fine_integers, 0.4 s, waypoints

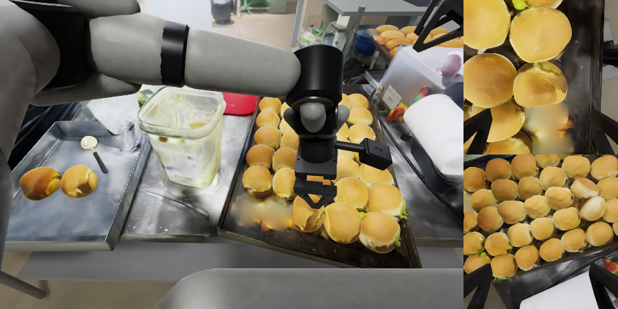R 523 -293 348, 21 36 -91, 87 -50 0, 89. L 341 -108 128, -9 -24 -97, -95 31 1, 89. Base. Camera 65 61 500, 70 0 -71, 0 -100 0
52288,-29337,34780,-24916,-14390,-5517,8923,34126,-10805,12825,17186,-23621,2110,8912,0,0,0

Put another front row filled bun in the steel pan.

52286,-29352,34812,-24968,-14301,-5472,8923,34035,-10749,11288,20318,-21315,2497,9000,-11,2,1
